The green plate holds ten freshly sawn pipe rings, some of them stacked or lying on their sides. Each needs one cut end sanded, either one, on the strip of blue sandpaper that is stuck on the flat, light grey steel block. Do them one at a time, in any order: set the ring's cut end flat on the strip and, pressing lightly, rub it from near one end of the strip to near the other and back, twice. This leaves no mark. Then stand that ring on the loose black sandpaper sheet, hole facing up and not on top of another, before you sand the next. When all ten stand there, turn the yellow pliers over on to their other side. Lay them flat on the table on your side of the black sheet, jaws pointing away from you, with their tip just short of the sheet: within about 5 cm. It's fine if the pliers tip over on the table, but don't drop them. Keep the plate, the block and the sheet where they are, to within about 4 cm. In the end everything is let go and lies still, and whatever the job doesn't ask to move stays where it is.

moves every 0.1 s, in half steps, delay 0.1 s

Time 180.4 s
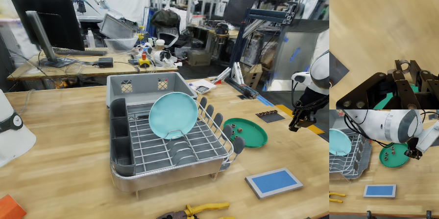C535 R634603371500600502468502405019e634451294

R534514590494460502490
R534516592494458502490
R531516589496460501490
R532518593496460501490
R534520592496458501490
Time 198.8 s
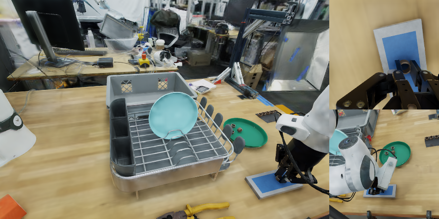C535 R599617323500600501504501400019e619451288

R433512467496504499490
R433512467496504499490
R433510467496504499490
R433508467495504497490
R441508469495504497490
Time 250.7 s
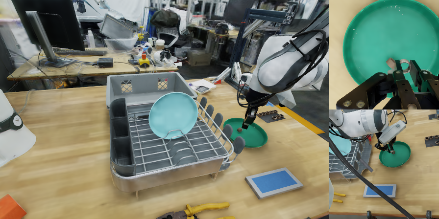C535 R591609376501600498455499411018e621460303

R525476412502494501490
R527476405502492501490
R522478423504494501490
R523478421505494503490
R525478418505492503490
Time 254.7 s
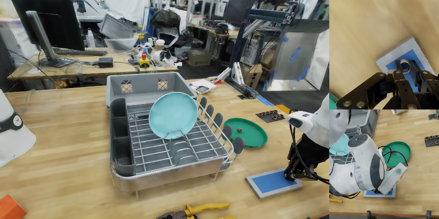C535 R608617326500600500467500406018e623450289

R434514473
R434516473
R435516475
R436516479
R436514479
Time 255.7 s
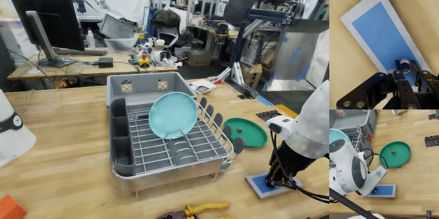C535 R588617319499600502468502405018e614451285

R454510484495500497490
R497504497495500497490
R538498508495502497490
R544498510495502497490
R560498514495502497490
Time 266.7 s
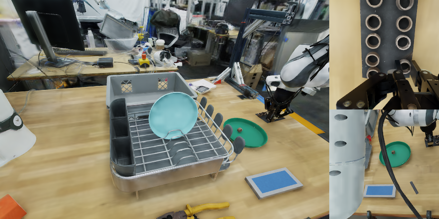C535 R636620405499600500537500407018e644476319

R513496511
R508498506
hold
R496500499
R495500497
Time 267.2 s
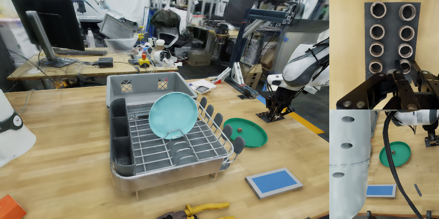C535 R639619407500600500537500407018e647477319

hold
hold
hold
hold
R502500499500500500514
R502500499500500500514
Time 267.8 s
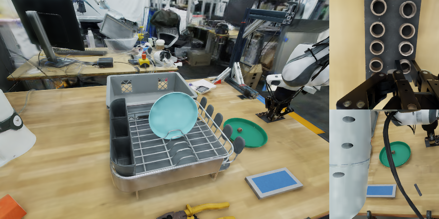C535 R638620407500600500536500407018e646477319

R501490498500500500514
R503480495500500500506
R500454494500504500500
R500430494500506500500
R486420487505520503500
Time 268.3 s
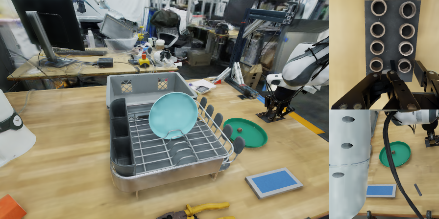C535 R638618407500600500536500407032e646476319

R471422479507534504500
R454438463508546508500
R443452454510550507500
R437464453513552509500
R437470453515552508500
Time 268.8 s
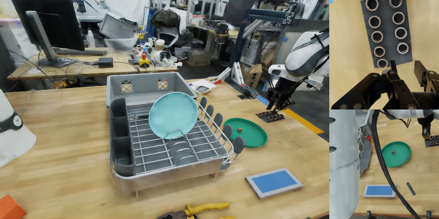C535 R632608406498600503514504401032e644469314

R441474454515554508500
R448476454515554508500
R450476456513554511500
R451476458513554511500
R453478459513554511500
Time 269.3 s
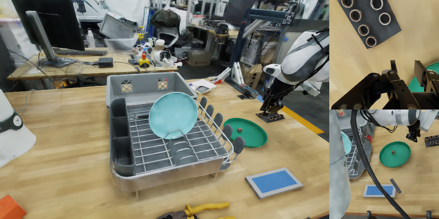C535 R620607400494599510481509402032e638464310

R453478459513554511500
R451480460513554511500
R451482460514554513500
R453482459514554513500
R456484461513554515500
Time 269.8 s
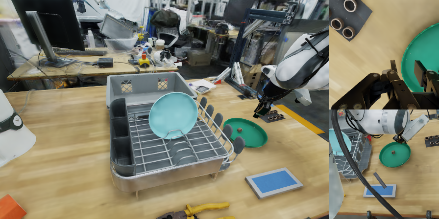C535 R608607395491598518450511414032e631462307

R458486460513554515500
R458486462513554515500
R461490463511554516500
R461492463511554516500
R478490473509538510500
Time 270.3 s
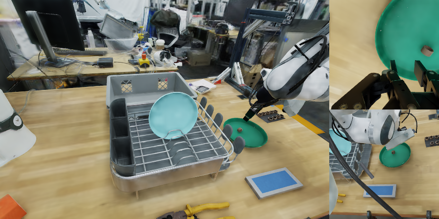C535 R595608389488596526422507438032e624461305

R483494478509536510500
R489498482509534510500
R491502484509534510500
R494502485508524506500
R499510488507520504500
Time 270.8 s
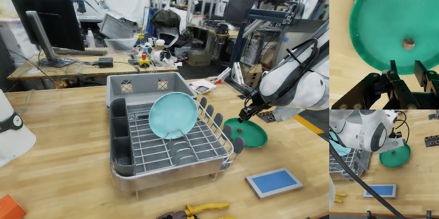C535 R590608386487594530412502453032e621461304

R502512493507516504500
R507516494507514502500
R507518494507514502500
R509518495507514502500
R508516498507514504500
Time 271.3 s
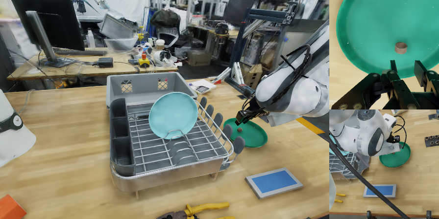C535 R588611384486594532408500461032e619463305

R510510499507510502500
R513504503506508500500
R516500504506506500500
R514496504506506500500
R514496504506504500500
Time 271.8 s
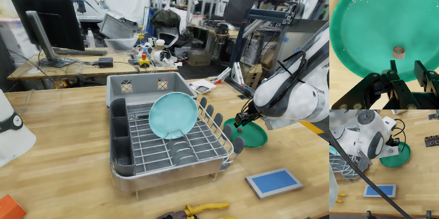C535 R588613384486593533407499464032e619465307

R516496504506504498500
R515498500
R510500497
R507500496
R503500497
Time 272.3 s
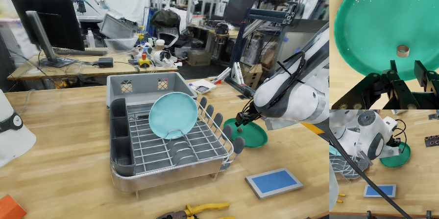C535 R589613385487593535406499467032e619465307

hold
hold
hold
hold
hold
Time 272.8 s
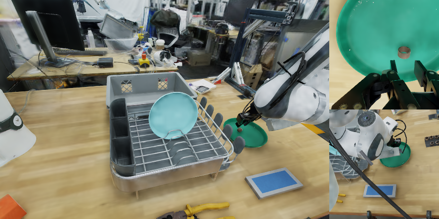C535 R590613384487593535406500466032e619465307

hold
R498508499
R499518498
R501524498
R501526498
R501528498
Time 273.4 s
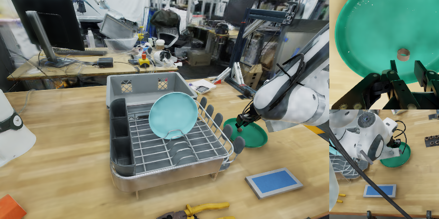C535 R590614384488593535406501465032e619466308

R499526498
R501520502
R501518502
R502516501
R501512504
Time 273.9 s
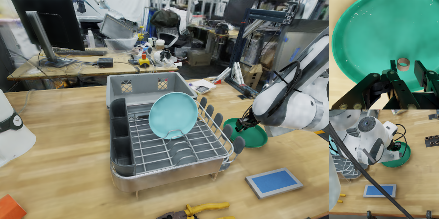C535 R590617382488593535406501465032e618468309

R501510504
R502506506
R500504506
R500504506
R500504506
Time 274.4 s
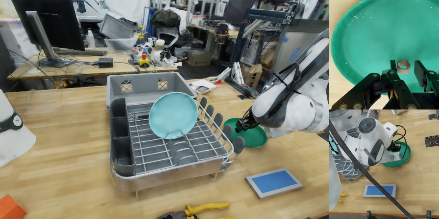C535 R590618382488593535406501466032e618469310

R502504506
R502504506
R500504506
R497502505
R497502503
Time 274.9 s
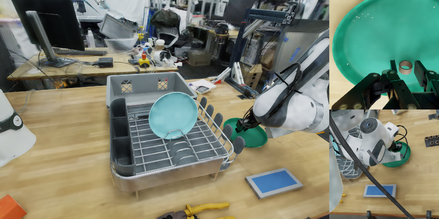C535 R590619382487593535406500466032e620469311

R496500501
hold
hold
hold
R499500498498500501468
R499500498498500501468
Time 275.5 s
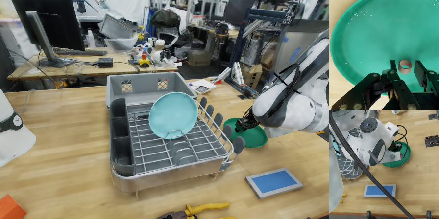C535 R590619383487593535406500465031e620470311

R499500498498500501471
R499500498498500501481
R499500498498500501481
R499500498498502501481
hold
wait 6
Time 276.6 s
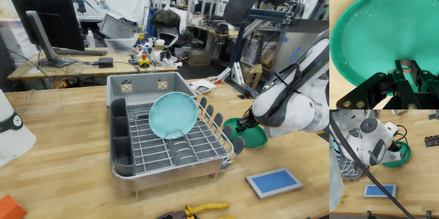C535 R590619383487593535406500466018e620470311

hold
R501474498
R501448498
R511430474493492491490
R519416449486486481490
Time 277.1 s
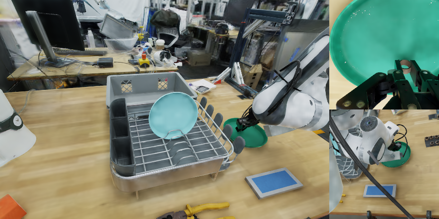C535 R590617383487593534406499466018e619468309

R527424420480478474490
R527434397478476473490
R521452405484480480490
R531468402482480480490
R541480401479478479490
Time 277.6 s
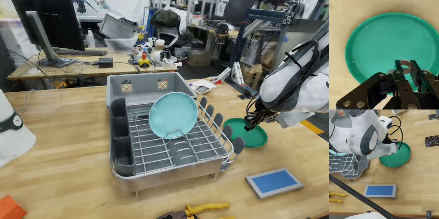C535 R593608370497598519411507454018e610457292

R541484416482482482490
R536484413481480483490
R532486408479480483490
R527486418481482485490
R528488415479482485490
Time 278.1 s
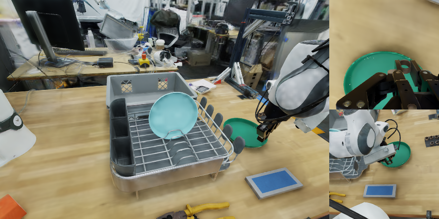C535 R599607357508600506418510444018e609453284

R528490409477480486490
R525492420480482487490
R527496418480480487490
R528498413478480488490
R523498425480482489490
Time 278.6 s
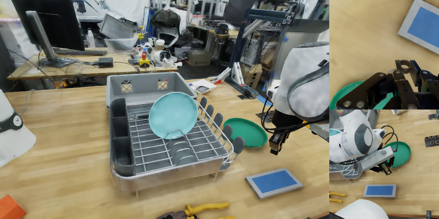C535 R604608342518598492426508433018e610450280

R521504428479482491490
R519508436481482493490
R519510441481482493490
R514512448484482494490
R509510466489486497490e504500505
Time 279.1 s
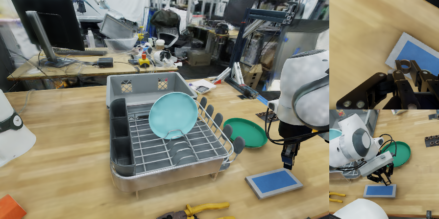C535 R608609329526595480432503427018e610450279

R507516479493488498490e497506511
R506522490496490499490
R509526495496492499490
R510528497498492499490
R506530500498492499490
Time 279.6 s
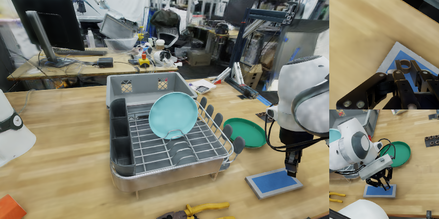C535 R608611325528593477434501424018e609451280

R504530505498492501490
R500530508498492501490
R499526511501494502490
R497520511
R497516511
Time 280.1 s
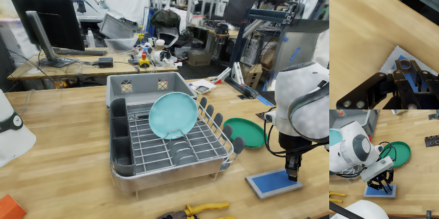C535 R610614323530592475436500423018e607453282

R495514512503496503490
R495512512503496503490
R495512512503496503490
R497512511
R500510508
R501506504
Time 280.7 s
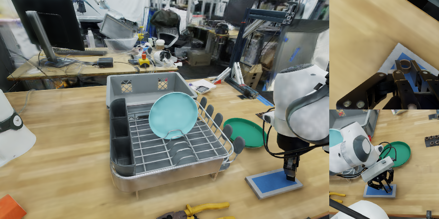C535 R609615324530592476437500422018e606454283

hold
hold
hold
hold
R498498501501500502520
R498498501501500502520
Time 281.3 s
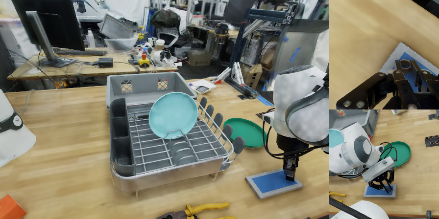C535 R609616325530592477437500422018e605454283

R498498501501500502520
R499498498500500500512
hold
hold
hold
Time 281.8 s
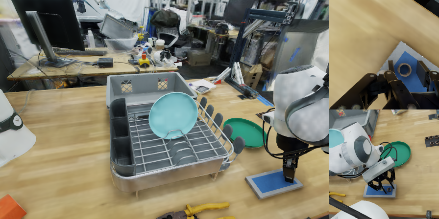C535 R609616325529593477438500422039e606454283

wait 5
R499490498508500512500
R498484501517500524500
R498484499526500534500
R498484492528502540500
R499484490528502542500
R500484492530500541500
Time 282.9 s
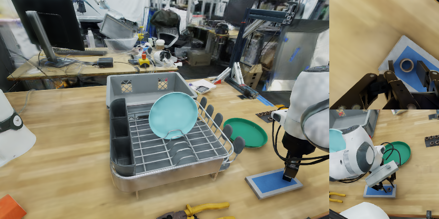C535 R608617326515598489437501422039e610452283

R505490495523498529500
R508494498513498517500
R509500502508498508500
R502498501
hold
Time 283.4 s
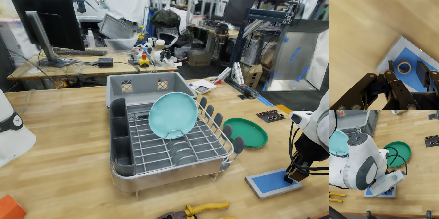C535 R608617326500600499437499423039e620450288

hold
hold
R506500500
R506500500
R504500501
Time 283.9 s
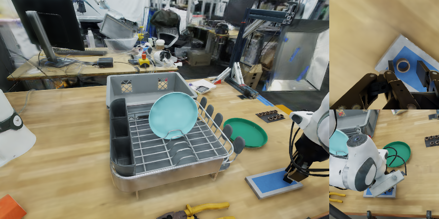C535 R608617326500600500437500422039e620450288

hold
hold
hold
hold
R500500500500500500461
R500500500500500500461
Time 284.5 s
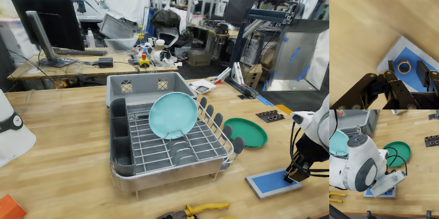C535 R608617326500600500437500422036e620450288

R500500500500500500464
R500500500500500500475
R500500500500500500481
R500500500500500500481
R500500500500500500481
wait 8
R500502500
R500508500
R481516491
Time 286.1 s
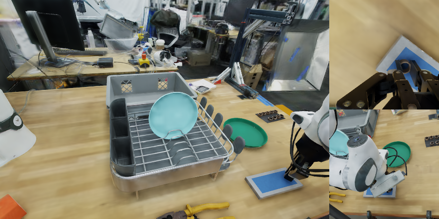C535 R608617326500600500437500422018e620450288

R464522481
R450522477
R436522472
R429522470
R423522470495502497490
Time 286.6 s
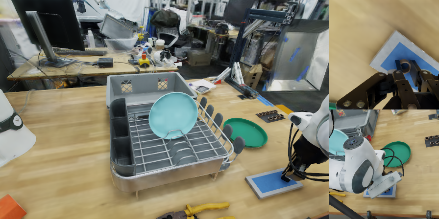C535 R604617324499600502438501421018e619451288

R423524470493502498490
R426522473493504498490
R428522474493504498490
R430524474493504498490
R428524474493504498490
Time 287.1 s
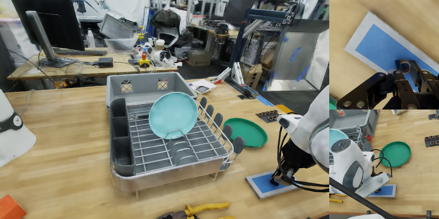C535 R593617321499600503439502421018e613451284

R428524473491504496490
R437524474491504496490
R444522476491504496490
R487516489493504496490
R527508501493504496490
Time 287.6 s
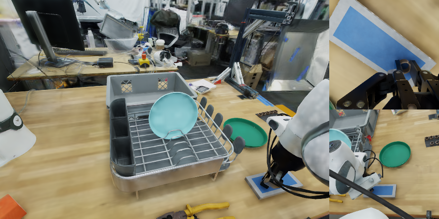C535 R585617319498600503439501421018e609451282

R532508503493504496490
R550508507493504496490
R563508509493502496490
R574506510493502496490
R579508509493500496490
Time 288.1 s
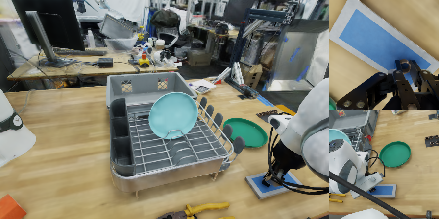C535 R588617321499600503437501422018e610451283

R579506507493500498490
R576506504493498498490
R576508504495498497490
R576510504
R574510504
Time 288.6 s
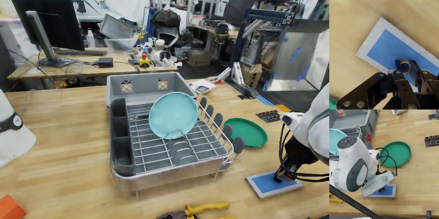C535 R599617324499600501437500422018e616451286

R576510504
R567512502
R560512500
R515516487
R477516477
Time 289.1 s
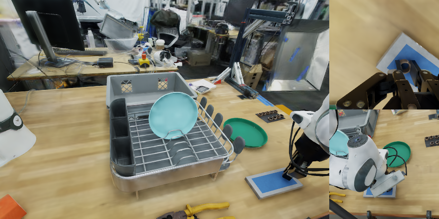C535 R608617327499600501437500422018e621451289

R456516471
R441516467
R432518465
R431520468495502497490
R432518471495504497490
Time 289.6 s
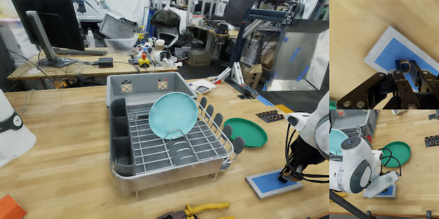C535 R601617324499600502439501421018e618451287

R433516475495504497490
R433518477495504497490
R433520477493504498490
R431520478493504498490
R431518478493504496490e442518479
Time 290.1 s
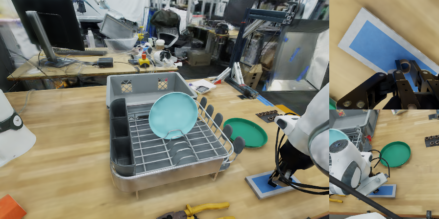C535 R591617320499600503439501421018e612451284

R438516480493504496490e446516478
R445518480493504496490
R488512493493504498490
R533508505493504498490
R540508508493504498490
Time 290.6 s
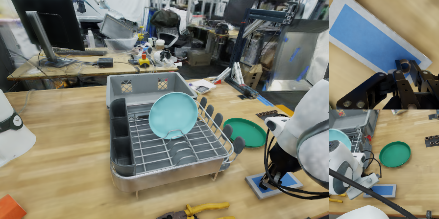C535 R584617318499600502439501421018e607452280

R553508512493504498490
R563508511495502495490
R571508509495502495490
R575508508495502497490
R579508507495500497490
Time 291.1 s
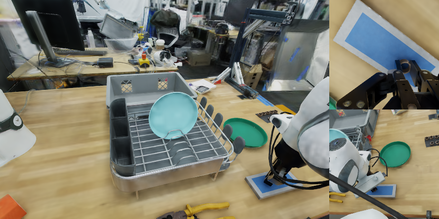C535 R591617322499600502438501422018e611451283

R581508506
R581508506
R574508504
R560510500
R554512499
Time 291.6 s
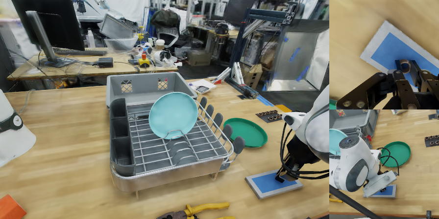C535 R602617325499600501437500422018e617451287

R547512497
R547510497
R547510497
R545508496
R543506496
